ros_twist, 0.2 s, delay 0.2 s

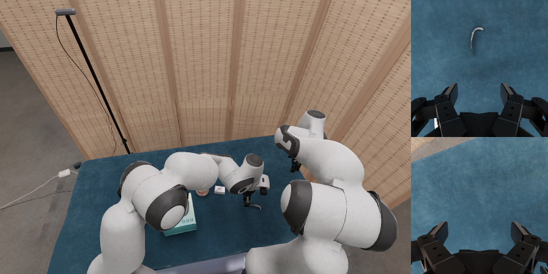R 456 -455 251, -1 0 -100, -97 24 1, 85. L 352 -219 117, 0 -3 -100, -99 17 -1, 60. Camera -123 10 1106, 68 -4 -73, -6 -100 -1

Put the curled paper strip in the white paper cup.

right_twist: {linear: {x: 0.006, y: -0.007, z: -0.006}, angular: {x: 0.00, y: 0.01, z: 0.00}}
right_gripper: {position: 0.085}
left_twist: {linear: {x: 0.004, y: -0.038, z: -0.015}, angular: {x: 0.00, y: 0.01, z: -0.02}}
left_gripper: {position: 0.060}
